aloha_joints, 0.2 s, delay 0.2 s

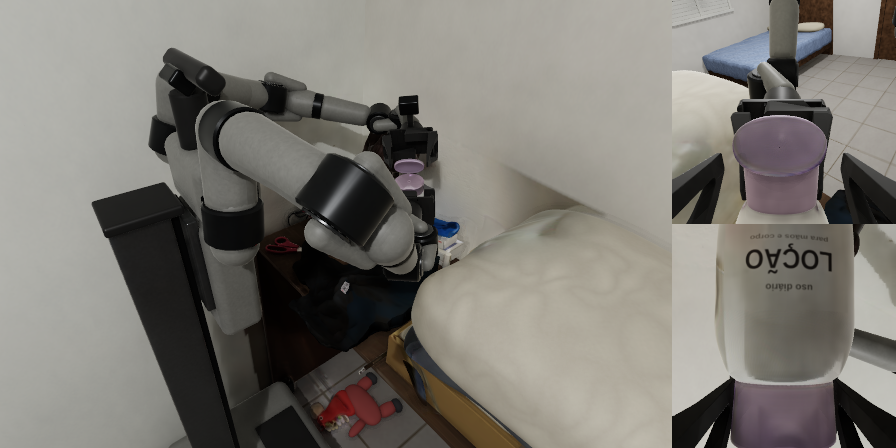R joints -84 81 -115 -115 -122 49 3, 369 -156 336, 72 69 2, -68 72 -15, 59. L joints -70 17 -65 -69 67 -18 -93, 384 -130 387, -71 -69 -14, -68 72 -14, 75. Camera -196 -680 763, 48 67 -56, 82 -58 0
[-1.228, 0.290, -1.141, -1.205, 1.162, -0.322, -1.623, 0.83, -1.469, 1.421, -2.003, -2.009, -2.126, 0.858, 0.054, 0.66]

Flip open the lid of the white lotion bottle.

[-1.332, 0.330, -1.152, -1.241, 1.128, -0.283, -1.590, 0.85, -1.468, 1.421, -2.003, -2.009, -2.126, 0.858, 0.054, 0.21]
